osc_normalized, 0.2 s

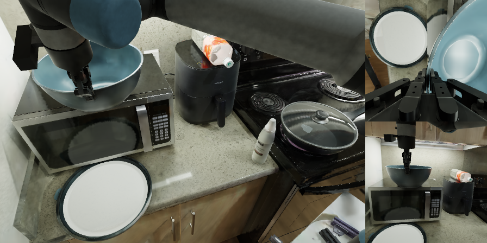R 601 359 395, 27 -9 -96, 92 -28 29, 5. Camera 124 418 683, 61 -42 -67, -57 -82 0

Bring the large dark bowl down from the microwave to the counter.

[0.000, 0.001, 0.036, 0.000, 0.000, 0.000, 1.00]
